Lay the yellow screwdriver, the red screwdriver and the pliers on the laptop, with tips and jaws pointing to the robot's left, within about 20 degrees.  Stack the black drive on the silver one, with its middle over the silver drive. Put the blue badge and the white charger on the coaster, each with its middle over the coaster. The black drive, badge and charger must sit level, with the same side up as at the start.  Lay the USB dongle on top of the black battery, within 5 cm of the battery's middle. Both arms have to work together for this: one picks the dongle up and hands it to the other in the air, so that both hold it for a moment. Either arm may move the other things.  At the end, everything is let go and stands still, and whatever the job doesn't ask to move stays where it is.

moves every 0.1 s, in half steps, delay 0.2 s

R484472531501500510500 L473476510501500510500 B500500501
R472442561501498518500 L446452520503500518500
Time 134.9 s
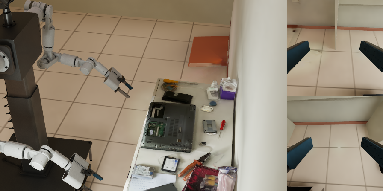C536 R443899609572569493485505401094e318843624 L475897810573568490486500401095e349843833 E500537

R470434569501498520500 L437448523503500522500
R469432567501500520500 L442452521503498524500
R483462537500500512500 L467470511500500512500
R483458539500498512500 L469466509496500517500e538424191
R486466528499500508500e519456368 L469472509499500508500e523426200
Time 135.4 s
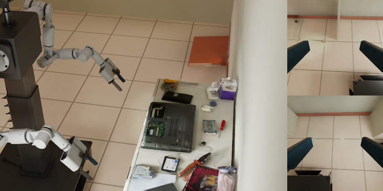C536 R436885626561579495486505401094e322840631 L462884815561579492486500401095e350838827 E500537

R481458523494496511500e521450465 L437480481492500525500e540408286
R483464525497498510500 L447482481492500517500e504422417
R499482506 L483482492495498497500
R486466526499500508500 L471476510501498510500
R486468528499500508500 L471474508501500508500
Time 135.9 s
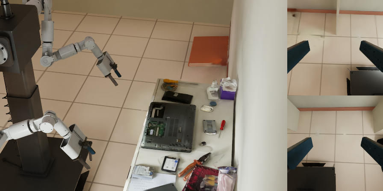C536 R432878633553584496485504401094e327828622 L455878818554584492486500401095e353824796 E500537

R485456538499498510500e520448513 L469464512500500512500
R486466526499500508500e512448502 L467472511501498508500
R485454535499500510500 L469462512502498512500
R485466524499498510500 L467472509501500508500
R485456538501498510500 L469462511499500510500
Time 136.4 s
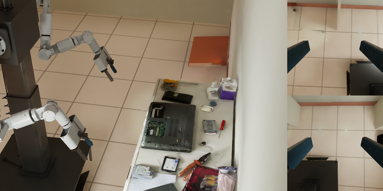C536 R426869643543590496485502401094e329817627 L445871821542591493485499401095e351812797 E500537

R486466526499500508500 L469474509501500508500
R485456538499500510500 L471462512501498510500
R486466526499500510500e517452506 L469474511501498508500
R485454538501500510500e524448511 L469462512502500512500
R487468524499500508500 L469474509501500510500
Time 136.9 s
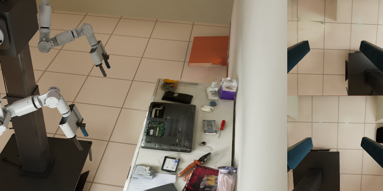C536 R423860654536593498486504401094e333804633 L439862825536593495486501401095e351801797 E500537

R485456537499498510500 L469464512501498510500
R485468524499498508500 L471474510501500508500
R485456537499500510500 L467462511501500508500
R472440555501500520500 L446450520501500522500
R485454539501498510500e523442517 L468462513501498510500
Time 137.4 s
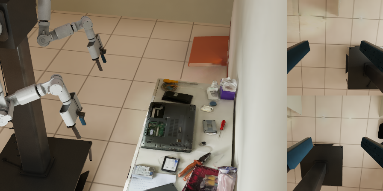C536 R416852662524597498485502401094e337792639 L428855827524597496485500401095e352790796 E500537

R485456537499500510500 L465462511503498508500
R472438555499500518500 L442448519503500518500
R472426569501498520500 L440438521503498518500
R469428567501498520500 L440438521503498518500
R469428567501500520500e539422533 L438438521505500518500
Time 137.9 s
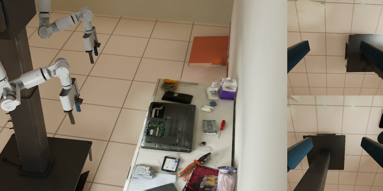C536 R409837678508600500486502401094e344776648 L415842832507600499485500401095e354777796 E500537

R485458537499500510500e526454510 L466464513503500508500
R503486504 L492488501
R503496492e504508497 Le514504498
R503498493e504516497 Le520512495
R503500493e504516497 Le520512495
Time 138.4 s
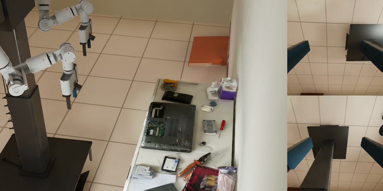C536 R405827688499600502486501401094e349764655 L407834836499600501485500401095e355768796 E500537

R501502496e502516500 Le520512495
Re502516500 Le520512495
B505498500
B510497500
B514495499
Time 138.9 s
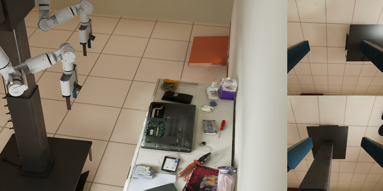C536 R405827687499600501486501401094e350764654 L407834836499600501485500401095e356768795 E500537

B517494499
B518493499
B518493499
B518493499
B518493499
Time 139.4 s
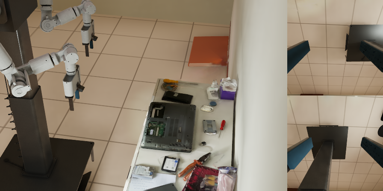C536 R410827685499600501486501401094e354764652 L412834833499600500485500401095e360768793 E500537

B518494499
B518494499
B517494498
B517493498
B517493498
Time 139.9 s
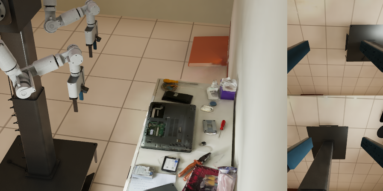C536 R416827682499600501486501401094e359764649 L418834831499600500485500401095e366768791 E500537

B518493499
B518493499
B518493498
B518493498
B518493499
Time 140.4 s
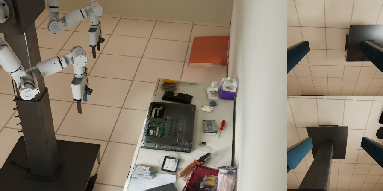C536 R421827679499600501486501401094e364764646 L424834827499600500485500401095e371768788 E500537

B518494499
B518494499
B517494498
B517493498
B517493498
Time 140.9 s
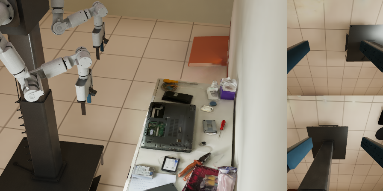C536 R426827676499600501485501401094e370764644 L430834824499600500484500401095e377768785 E500537

B518493499
B518493499
B518493499
B518493498
B518493498
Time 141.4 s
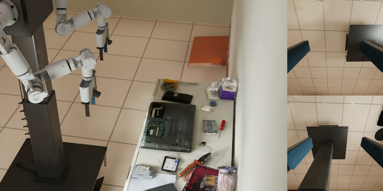C536 R432827673499600501485501401094e375764641 L435834821499600500484500401095e383768782 E500537

B518493498
B518494499
B518494499
B517494499
B517493498
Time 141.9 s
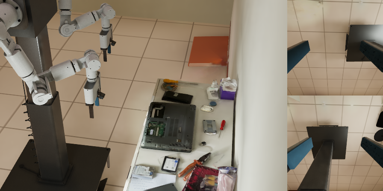C536 R437827670499600501485501401094e380764638 L441834818499600500484500401095e389768779 E500537

B517493498
B518493499
B518493499
B518493499
B518493498
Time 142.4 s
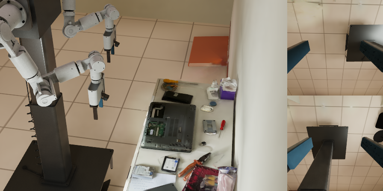C536 R442827667499600501484501401094e385764635 L447834815499600500483500401095e394768776 E500537

B518493498
B518494498
B518494499
B517494499
B517493499
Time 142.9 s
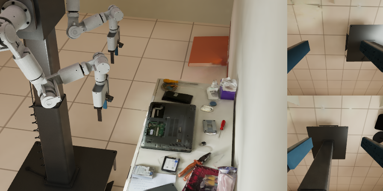C536 R448827664499600501484501401094e391764632 L453834812499600500483500401095e400768773 E500537

B517493498
B518493498
B518493498
B518493499
B518493499
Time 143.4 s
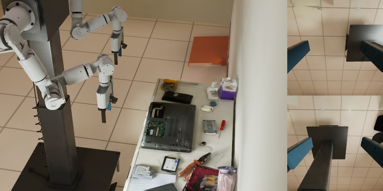C536 R453827661499600501484501401094e396764629 L459834809499600501483500401095e406768770 E500537

B518493498
B518494498
B518494498
B518494499
B517493499
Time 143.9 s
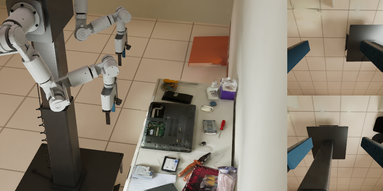C536 R458827658499600501483501401094e401764626 L465834806499600501482500402095e411768767 E500537

B517493499
B517493499
B518493498
B518493498
B518493498
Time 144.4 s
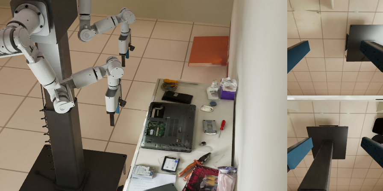C536 R464827655499600501483501401094e406764623 L470834803499600501482500402095e417768764 E500537

B518493499
B518494499
B518494499
B518494499
B518493498
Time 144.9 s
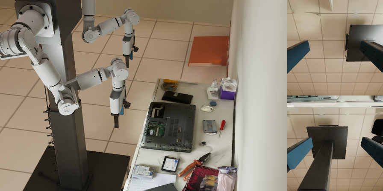C536 R469827652499600501483501402094e412764620 L476834800499600501482500402095e423768761 E500537

B518493498
B517493498
B517493499
B517493499
B518493499
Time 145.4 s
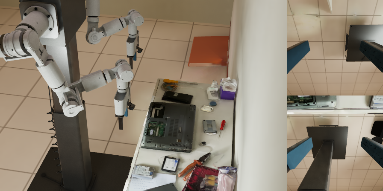C536 R474827648499600501482501402094e417764617 L482834796499600501482500402095e428768758 E500537

B518493498
B518494498
B518494498
B518494499
B518493499
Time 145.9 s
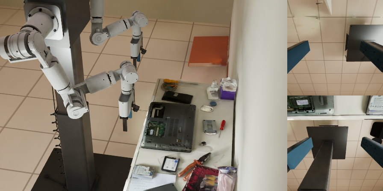C536 R480827645499600501482501402094e422764614 L488834793499600501481500402095e434768755 E500537

B518493499
B518493498
B518493498
B517493498
B517493498
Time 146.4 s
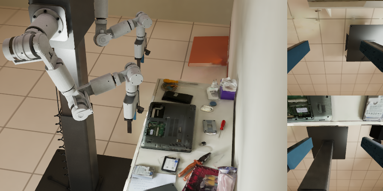C536 R485827642499600501482501402094e427764611 L493834790499600501481500402095e440768752 E500537

B517493499
B518494499
B518494499
B518494499
B518493498
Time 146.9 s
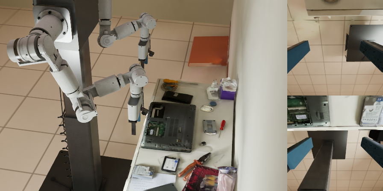C536 R490827639499600501481501402094e432764608 L499834787499600501481500402095e445768749 E500537

B518493498
B518493498
B518493499
B518493499
B518493499
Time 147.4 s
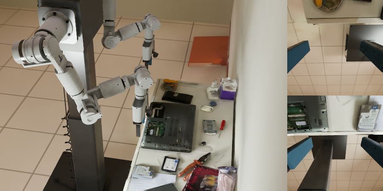C536 R495827635499600501481501402094e438764605 L505834783499600501480500402095e451768746 E500537

B517493498
B517494498
B517494498
B518494499
B518493499
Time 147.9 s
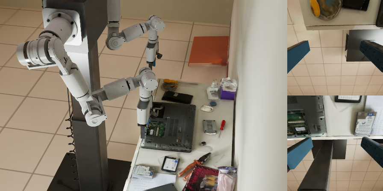C536 R500827632499600501481501402094e443764602 L510834780499600501480500402095e456768743 E500537

B518493499
B518493498
B518493498
B518493499
B518493499
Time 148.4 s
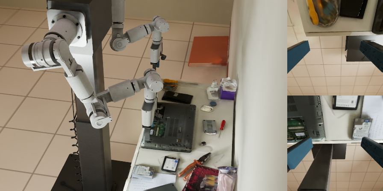C536 R506827629499600501481501402094e448764599 L516834777499600501480500402095e462768740 E500537

B518494498
B518494498
B518494498
B517493499
B517493499
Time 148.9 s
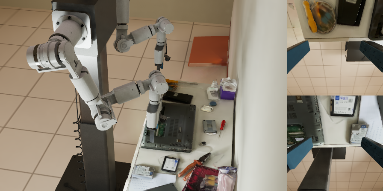C536 R511827626499600501480501402094e453764596 L522834773499600501479500402095e468768736 E500537

B517493499
B518493498
B518493498
B518493499
B518494499
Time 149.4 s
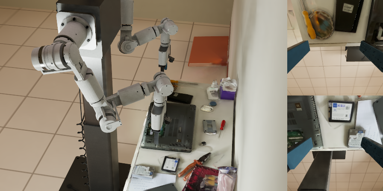C536 R516827622499600501480501402094e458764593 L527834770499600501479500402095e473768733 E500537

B518494499
B518494498
B518493498
B518493498
B518493499
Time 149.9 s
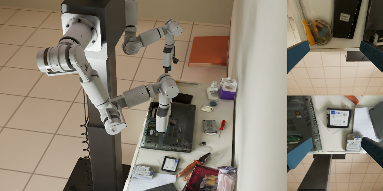C536 R522827619499600501480501402094e463764590 L533834767499600501479500402095e479768730 E500537

B518493499
B518493499
B517493498
B517494498
B517494498
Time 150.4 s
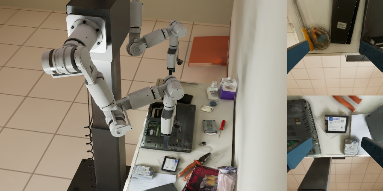C536 R527827616499600501479501402094e468764586 L539834763499600501479500402095e484768727 E500537

B518494499
B518493499
B518493499
B518493499
B518493498
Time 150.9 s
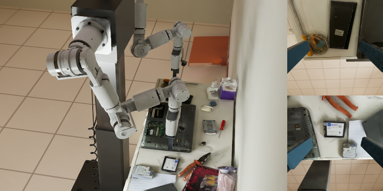C536 R532827612499600501479501402094e473764583 L544834760499600501478500402095e490768724 E500537

B513495498
B508496499
hold
hold
hold
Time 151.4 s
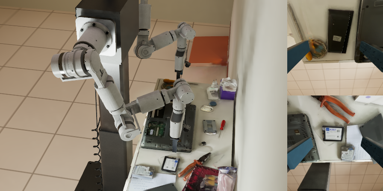C536 R535827610500600501479501402094e477764581 L548834757499600501478500402095e494769723 E500537

hold
L504506507e501504512
L511524524500500502500e504514544
L513542548502498508500e508524584
L508554572501496512500e511526616
L494558592502494518500e511518635
L477550601505490521500e512508637
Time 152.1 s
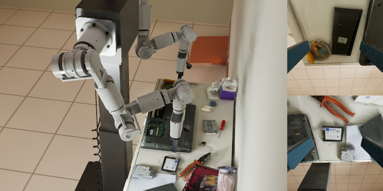C536 R535827610500600501479501402094e477764581 L551843766494600500480499402095e495771737 E500537

L465538602504486520500e507496623
L464526588504486518500e506490599
L478512556503492512500e506490562
L493502522e501496522
L499500504
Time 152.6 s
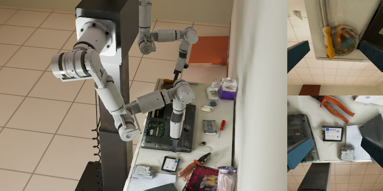C536 R535827610500600501479501402094e477764581 L543852789477597502491500400095e497773764 E500537

hold
hold
hold
L495508505502496500460
L489518507502490500460
L487522507500490500462
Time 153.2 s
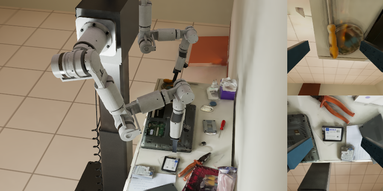C536 R535827610500600501479501402094e477764581 L543853790478597502492500400084e497772767 E500537

L491524506500496500475
L494524501500498500489
L494520499
L494516501
L496516501
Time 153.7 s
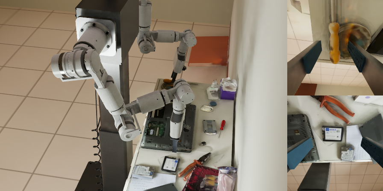C536 R535827610500600501479501402094e477764581 L541859791477597501497501400048e496772767 E500537

L498516498
L498508500500500500460
L498500500500500500460
L500498500500500500464
L500500500500500500477
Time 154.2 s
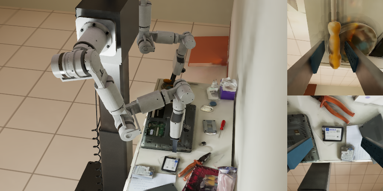C536 R535827610500600501479501402094e477764581 L540862791477597501497501400023e496772767 E500537

L500500500500500500483
L500500500500500500483
L500500500500500500483
L500458500
L500418500
L502418471502498500490
L505424439504496499490
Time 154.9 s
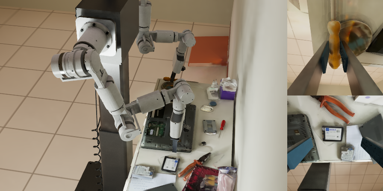C536 R535827610500600501479501402094e477764581 L540854791478597501497500400018e495773764 E500537

L505424429504496499490
L505424431504496501490
L506426433506496501490
L506426433506496499490
L503458460e515496456
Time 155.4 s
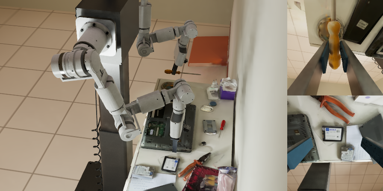C536 R535827610500600501479501402094e477764581 L541833774477597505501505400018e497774754 E500537

L502490489e506498480
hold
hold
hold
L502502500e500500500
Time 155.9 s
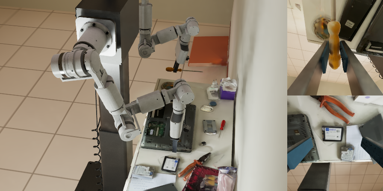C536 R535827610500600501479501402094e477764581 L542827768478597506502507400018e499773747 E500537

L503504495500498500490e498500498
L504506489502492498490e497500497
L507512484502488498490e494500493
L507516478502486498490e494500493
L508518472503484495490e492500492
L509520467503480495490e491500488
L510522463501478496490e493500487
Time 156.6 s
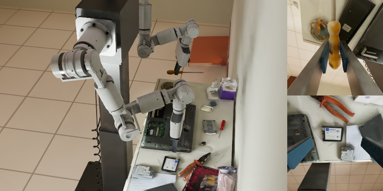C536 R535827610500600501479501402094e477764581 L544831763480598505515508401018e498774746 E500537

L511524457501476496490e493500487
L511526450501472496490e493500485
L511526446501472496490e490500484
L510526443501470496490e490500482
L511526438499468494490e488500482
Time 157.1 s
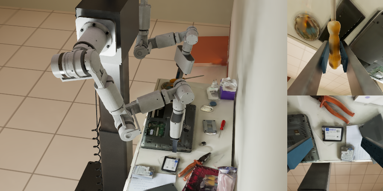C536 R535827610500600501479501402094e477764581 L547837751483599502540509409018e495774742 E500537

L508526435497468495490e488498482
L506524433497466497490e487498480
L505522429497466497490e487498480
L504522427497468497490e487498480
L502520428495466497490e488498482
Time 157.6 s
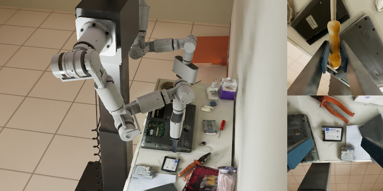C536 R535827610500600501479501402094e477764581 L549844733488599496568505427018e492774737 E500537

L500518426493466497490e488498482
L498516427494468499490e490496482
L498512429494470499490e492496481
L497510431494470499490e490496484
L496508435494472501490e493496485
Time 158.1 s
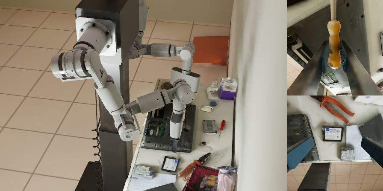C536 R535827610500600501479501402094e477764581 L550849714493599488588500453018e488773732 E500537

L497506439492476502490e495496485
L496504446492478502490e493496487
L495504452494480501490e493496489
L497502460496482501490e494498491
L495500468497486503490e496498493
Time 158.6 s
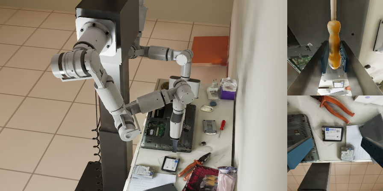C536 R535827610500600501479501402094e477764581 L549851698496598480597499476018e486772729 E500537

L497500476497492503490e499498494
L499500486498496500490e497498497
L499500496e498500498
hold
hold
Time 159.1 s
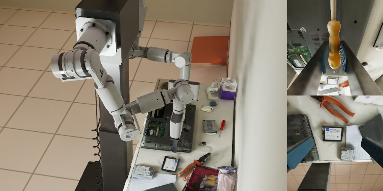C536 R535827610500600501479501402094e477764581 L548851693496597478599500483018e486772728 E500537

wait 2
L502512498
L502524498
L502526500e513510538
L500518500e515512548
L500514502
L500514502
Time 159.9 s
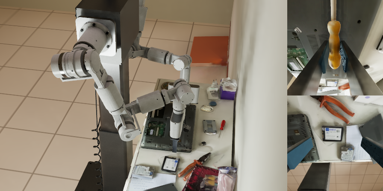C536 R535827610500600501479501402094e477764581 L548856692496598478599500484018e487773732 E500537

L500508500500498500524e507504523
L500502500500498500524e507504521
L500500502502502500518
L500500500500500500505
hold
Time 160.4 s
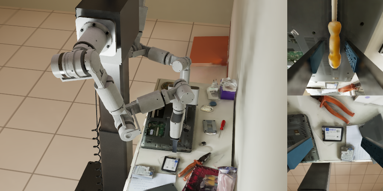C536 R535827610500600501479501402094e477764581 L548858692496598478599500484041e489774736 E500537

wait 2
L500458500
L500420500
L522426499495510487500e513506538
L547438500490518475500e517510568
L528470504495512485500
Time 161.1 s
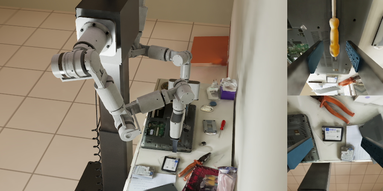C536 R535827610500600501479501402094e477764581 L551845692500597476598495481041e489774737 E500537

L504494501
hold
hold
hold
L515504501e505498497
